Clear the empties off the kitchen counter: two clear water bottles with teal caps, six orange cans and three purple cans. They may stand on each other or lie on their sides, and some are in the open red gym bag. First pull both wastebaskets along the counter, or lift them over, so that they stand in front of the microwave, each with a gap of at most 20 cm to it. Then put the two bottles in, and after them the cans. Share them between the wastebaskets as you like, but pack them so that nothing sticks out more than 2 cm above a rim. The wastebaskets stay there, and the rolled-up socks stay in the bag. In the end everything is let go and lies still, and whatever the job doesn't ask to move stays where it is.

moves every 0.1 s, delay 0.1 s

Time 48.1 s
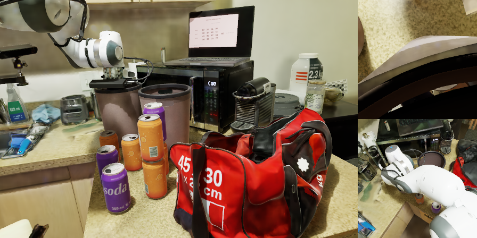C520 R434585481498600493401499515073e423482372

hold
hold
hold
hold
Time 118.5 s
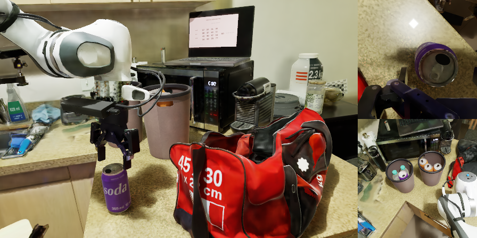C520 R456583380490598485415499552088e392459312

R499518498
R500507500500500499460
R501503500500500500460
R501500500500500500460
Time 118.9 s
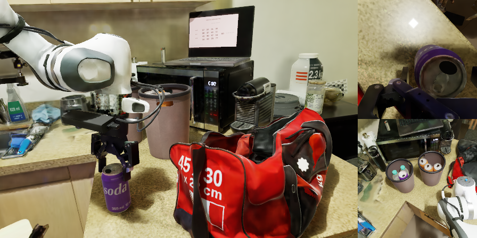C520 R455589380491599486415499552075e394459314

R501500500500500500465
R500500500500500500475
R500501499499500500482
R500501500499500500482
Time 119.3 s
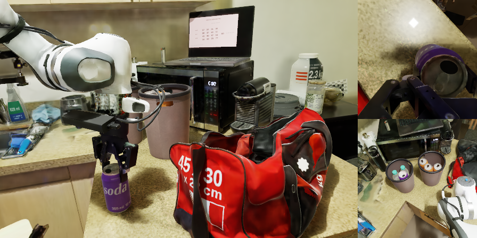C520 R455589380491599486415499552059e394459314

R500489500500500500482
R500477500
R501458502501503499490
R501450503502506499490
R507451513504510498490
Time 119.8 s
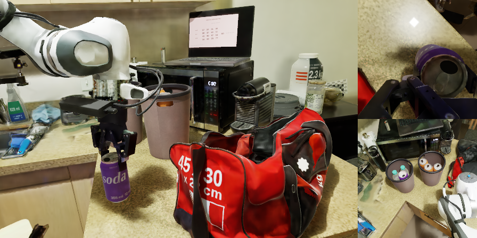C520 R456578380491599487416500555059e390460310

R512455521505513498490
R518454531504512499490
R519449536502509501490
R522446540502507501490
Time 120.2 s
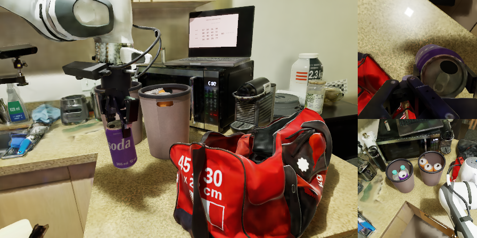C520 R461558390493600495426498567059e388460308

R522447540502507501490
R523450540503508500490
R523451542504508500490
R526454545505509499490
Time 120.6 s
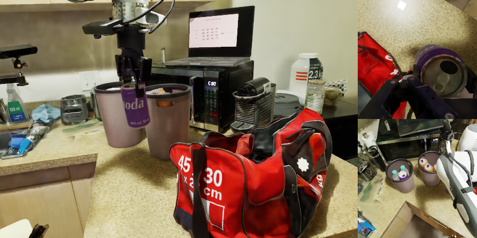C520 R470537407492600500434495575059e396459317

R527456547506510498490
R528464552507512498490
R529471555507513498490
R530485559505512499490
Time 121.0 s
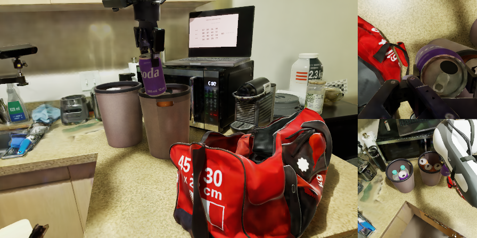C520 R483520430497599512449488585059e409460330

R529493562504512500490
R525501556502511501490
R523503549502509500490
R515501533501507500490
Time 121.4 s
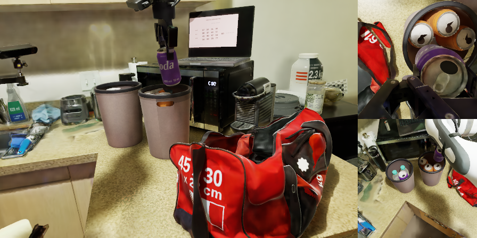C520 R492520451498599517462484591059e421464343

R510500524501505500490
R504498510
R502497503
R500498499
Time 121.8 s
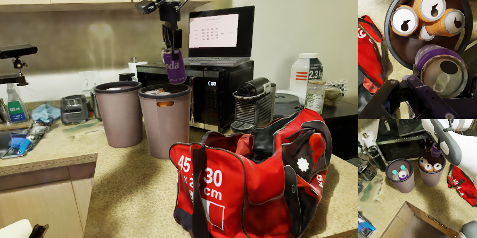C520 R496521460499598518467482593059e427469350

R500498499
R500498499
R500498499
hold
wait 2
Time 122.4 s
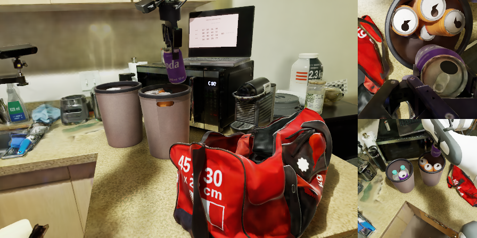C520 R496520459499598518467483593059e428469351

hold
R496501502495503503490
R491501504490505507490
R492507508489505507490
R497513508490504506490
R501523504494502503490
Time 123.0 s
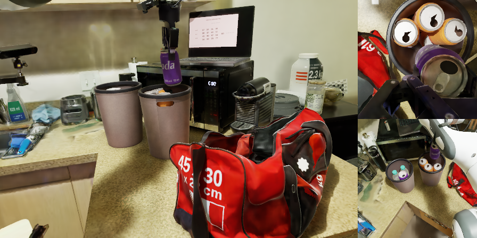C520 R493523460492600506474492596059e433475358

R503528504497501502490
R505533503499500501490
R504534502499500501490
R505533504499500501490
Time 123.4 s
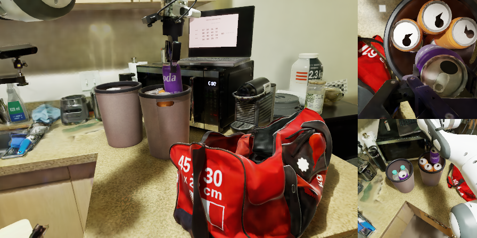C520 R494535461489599500476497597059e436479362

R505533503499500501490
R505532503498499501490
R505532503
R504527503499500501490
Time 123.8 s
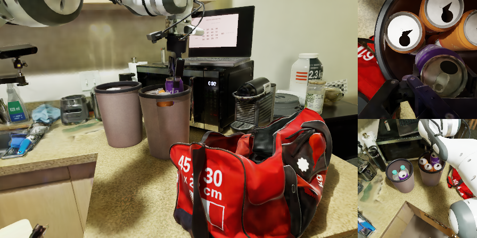C520 R495548462487599498475499597059e437481364

R503523503
R502516502
R502513503500500500490
R501508501499499501516
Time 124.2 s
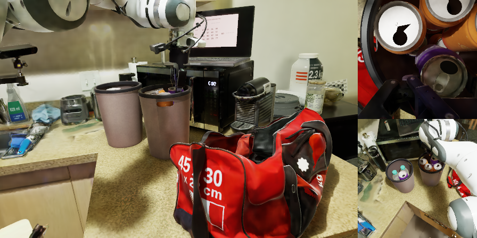C520 R496557463486599497476500597059e439483365

R501503501500499500516
R501501501500500500516
R500501501500500500507
hold
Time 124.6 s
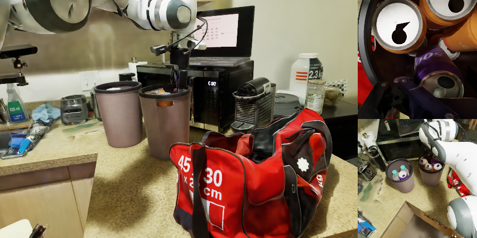C520 R497558463486599496475500597075e439484366

hold
hold
hold
hold
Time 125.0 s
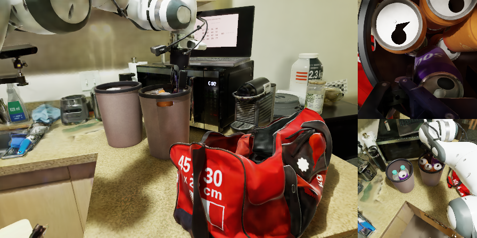C520 R496558463486599496475500597074e439484366

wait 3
R500489500
R500479500
R496463498502500499500
R493456496503501498500
R488455495503499497514
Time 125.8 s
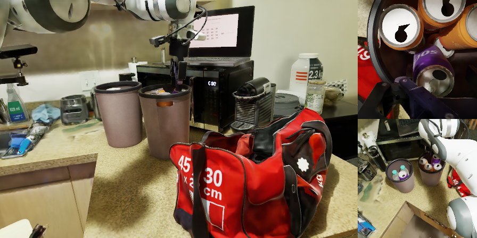C520 R496545463487599499475498597074e438482365

R485459495502496498514
R476468502503487496511
R469470505505480494500
R457468508507477491500
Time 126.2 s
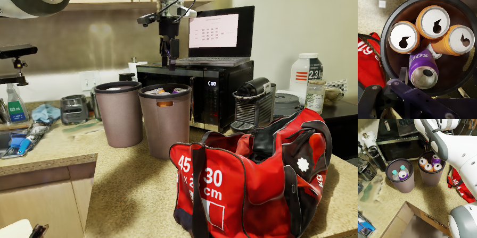C520 R488531463491600502462495592088e432476360

R451467510508475490500
R449469511508477490500
R449471512508479491500
R457476510506480490500
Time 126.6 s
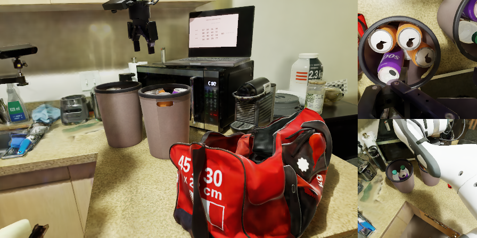C520 R465515468502599514429492570088e418466350

R463479507504480490500
R474487505502484491500
R483491504501488493500
R494497501500494496500
